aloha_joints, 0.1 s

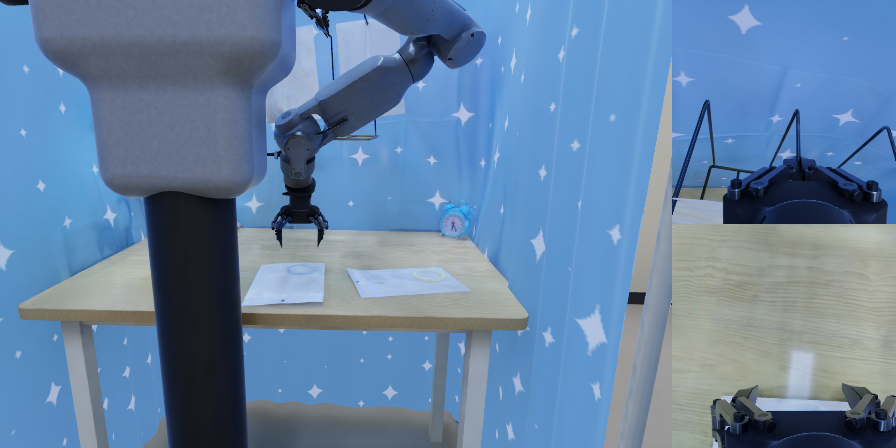R joints 19 48 -98 120 122 10 58, 381 -110 52, 43 7 -90, 15 -99 -1, 89. L joints -49 -85 47 -70 -159 25 -77, 615 -165 589, 62 -30 -72, -13 -95 28, 5. Camera -609 -239 339, 97 4 -23, 4 -100 0
[-0.851, -1.491, 0.827, -1.224, -2.772, 0.443, -1.351, 0.06, 0.329, 0.844, -1.707, 2.096, 2.129, 0.173, 1.015, 1.00]

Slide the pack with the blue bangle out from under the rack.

[-0.778, -1.461, 0.868, -1.325, -2.713, 0.373, -1.313, 0.00, 0.389, 0.681, -1.810, 2.206, 1.949, 0.171, 0.971, 1.00]
